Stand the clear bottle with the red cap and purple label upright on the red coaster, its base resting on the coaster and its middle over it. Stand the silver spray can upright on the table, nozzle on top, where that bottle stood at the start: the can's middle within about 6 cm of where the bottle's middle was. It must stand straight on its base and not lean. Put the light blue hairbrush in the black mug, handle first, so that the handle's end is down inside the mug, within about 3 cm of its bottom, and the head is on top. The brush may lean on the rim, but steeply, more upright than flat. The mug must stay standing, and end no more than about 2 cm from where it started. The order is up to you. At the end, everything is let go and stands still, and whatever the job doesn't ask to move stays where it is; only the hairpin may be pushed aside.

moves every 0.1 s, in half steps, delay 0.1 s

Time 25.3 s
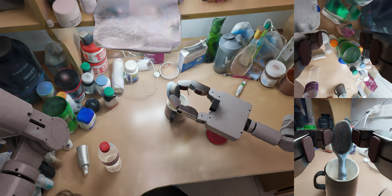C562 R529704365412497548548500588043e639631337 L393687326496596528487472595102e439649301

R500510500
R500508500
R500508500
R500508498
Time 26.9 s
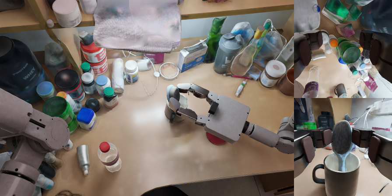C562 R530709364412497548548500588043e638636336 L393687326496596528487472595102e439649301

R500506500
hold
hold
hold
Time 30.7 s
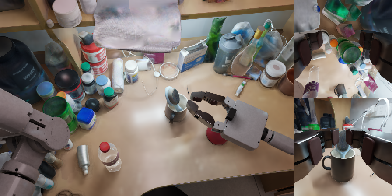C562 R544706356412498547547501588026e647634334 L393687326496596528487472595102e439649301

R504498499500500500490
R504498499
R505498497
R505498497
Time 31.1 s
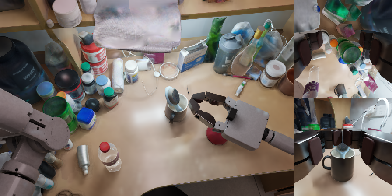C562 R544706356412498547547501588016e647634334 L393687326496596528487472595102e439649301

R504498499
hold
hold
hold
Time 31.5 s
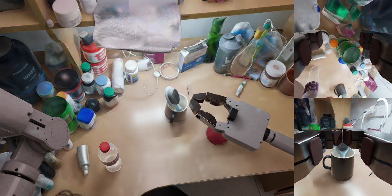C562 R545706356412498547547501588016e648634334 L393687326496596528487472595102e439649301

hold
R506504503498504500500e498504500
R522520517492510499500e496508499
R544540533484518498500e490510501
R568558544479526495500e486512502
R592574548475532492500e482514501
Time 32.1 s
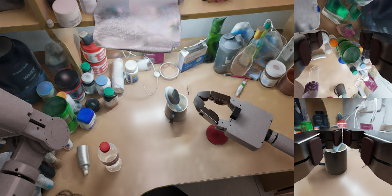C562 R552711362418503557557506582016e647635334 L393687326496596528487472595102e439649301

R616580549475536490500e480516501
R636580548480540487500e480516501
R648574538484538484500e480516501
R651562528486536482500e480514501
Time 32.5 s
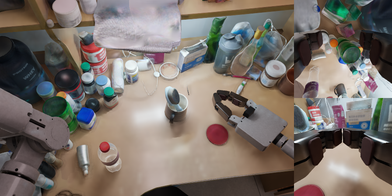C562 R579727373438519576578513561016e643638334 L393687326496596528487472595102e439649301

R646542523491532480500e482510501
R623526514496524483500e486510500
R596512510500518486500e490510499
R556506504499510492500e494506499
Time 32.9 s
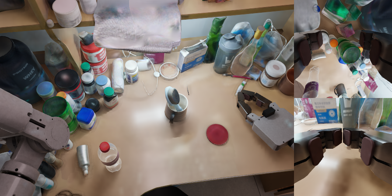C562 R608735378459530586591505541016e639640334 L393687326496596528487472595102e439649301

R520502501e496502499
hold
hold
hold
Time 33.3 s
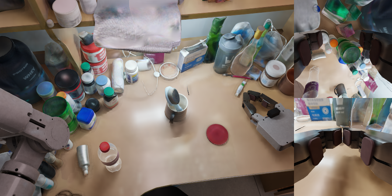C562 R613736378462531587592503539016e639641334 L393687326496596528487472595102e439649301

hold
R501504504
R503508507
R506512511
R508516515
R510518516
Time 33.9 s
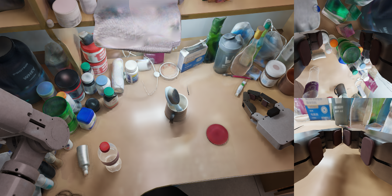C562 R614737380462531587592503539016e639641334 L393687326496596528487472595102e439649301

R510518516
R504516515
R498512514
R492510511
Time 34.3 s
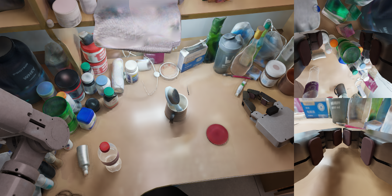C562 R615741383462531587592503539016e639642334 L393687326496596528487472595102e439649301

R488508510
R484504510
R482502510
R480500509
